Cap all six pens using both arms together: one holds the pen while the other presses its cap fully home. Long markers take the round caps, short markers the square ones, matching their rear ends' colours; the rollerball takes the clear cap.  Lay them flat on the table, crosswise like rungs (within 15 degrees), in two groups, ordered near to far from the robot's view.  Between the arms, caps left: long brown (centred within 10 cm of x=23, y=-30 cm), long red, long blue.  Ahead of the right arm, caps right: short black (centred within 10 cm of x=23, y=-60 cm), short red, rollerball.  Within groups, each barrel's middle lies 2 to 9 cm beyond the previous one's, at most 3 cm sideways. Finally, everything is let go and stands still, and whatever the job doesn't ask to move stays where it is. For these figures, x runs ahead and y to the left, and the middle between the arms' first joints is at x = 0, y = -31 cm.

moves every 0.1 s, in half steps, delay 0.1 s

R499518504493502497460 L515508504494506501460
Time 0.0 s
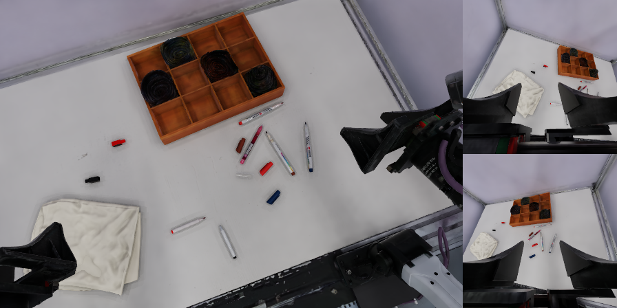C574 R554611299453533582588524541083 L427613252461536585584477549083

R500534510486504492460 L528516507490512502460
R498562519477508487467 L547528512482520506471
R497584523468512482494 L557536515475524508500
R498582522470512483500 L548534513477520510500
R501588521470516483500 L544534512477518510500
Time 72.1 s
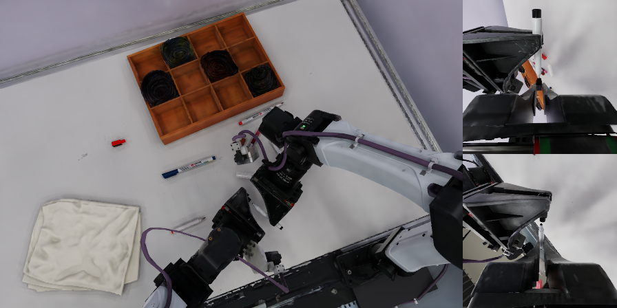C574 R522670263456570445545571554008 L508670277555551566466586461011

L497494500
L499492502
L502492501
L502494501
hold
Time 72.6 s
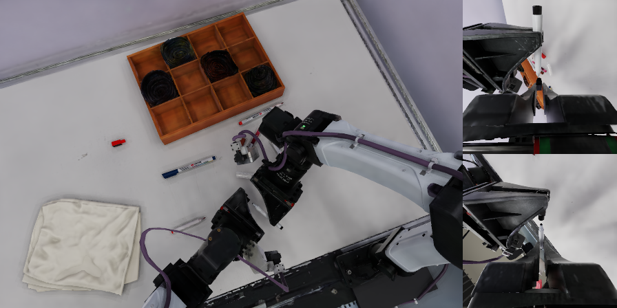C574 R522670263456571445545571554008 L507670276554552566467586460011

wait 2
L500498503
L504498501
L506498499
L505498497
L508500493
L508502493
L508502493
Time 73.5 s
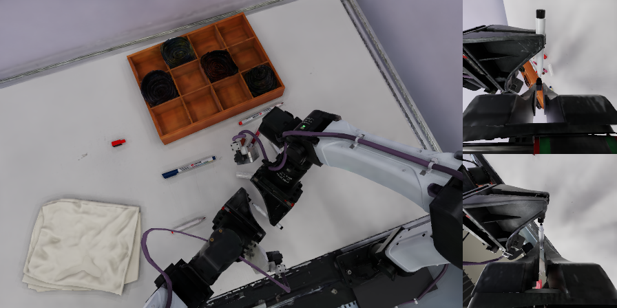C574 R522670263456571445545571554008 L508669276554551567467586461011

L507502495
L505500497
L505500497
L505500497
L505500497
L507500498
L505500497
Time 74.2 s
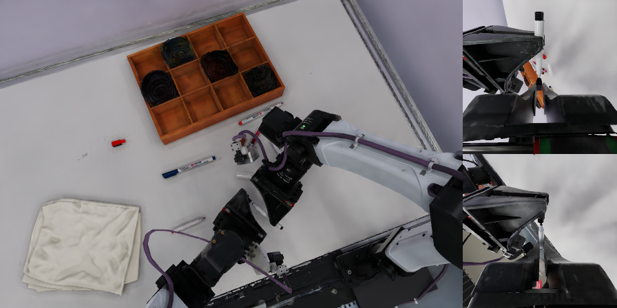C574 R522670263456571445545571554008 L508670276553552567467586460011

L504500498
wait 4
L503500500
L505500497
L511500493
L513500490
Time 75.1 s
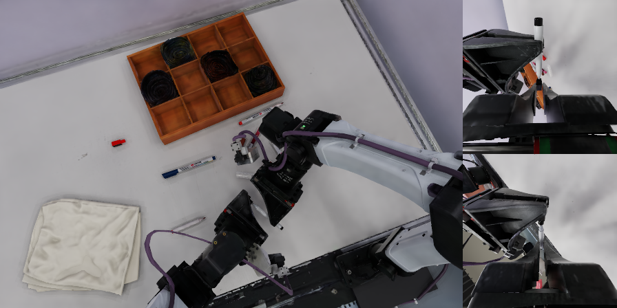C574 R522670263456570444545571554008 L509670275554552567467586460011

L511498493
L508498493
L512500492
R496502505503502502493 L516500490500502500490
R494502508505502504493 L517500488
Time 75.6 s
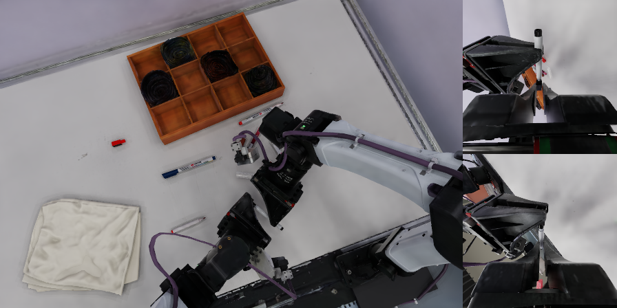C574 R522670263456570444546571553008 L511670273554552567467586461011

R493504509506500505493 L513500493
R494504508506500505493 L511500496
R495504509506500505493 L511500496
R495504509506500505493 L511500496
R495504509506500505493 L511500496
R495504509506500505493 L511500496
R494504508506500505493 L511500496
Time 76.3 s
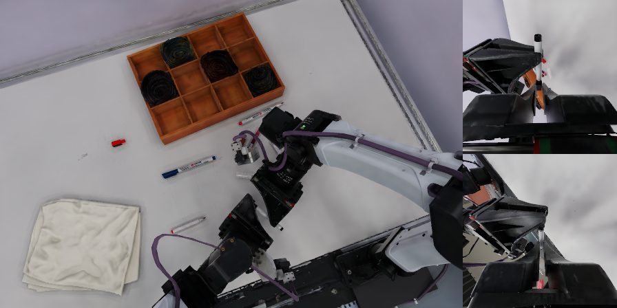C574 R522669263456570444546571552008 L511669273553552567467586461011

R494504508506500505493 L511500496
R494504508506500505493 L511500496
R494504508505500504493 L509500495
R494502508505500504493 L508498496500504497490
R494500508505500504493 L508496496500504497490
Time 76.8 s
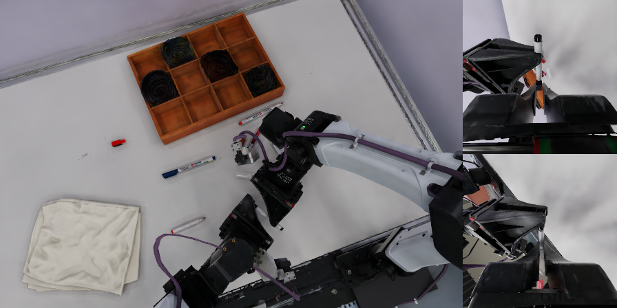C574 R522670263456570444546571553008 L511670273553552567466585460011

R494500508505500504493 L508496496500504497490
R494500508505500504493 L508496496
R494500508505500504493 L508496496
R495500506 L508496496
R495500506 L508496496
R495500506 L507496498
R495500506 L507496498
R495500506 L507496498
R487500513507500508493 L516498490498508496490
R479498519510502510493 L527498483498512496490
R473498527512502514493 L533498478497516495490
R467498532516502518493 L540496473495518493490
R467496532516502518493 L540496473495518493490
R465496534516502518493 L541496471495520493490
R465496534516502518493 L540496473496520492490
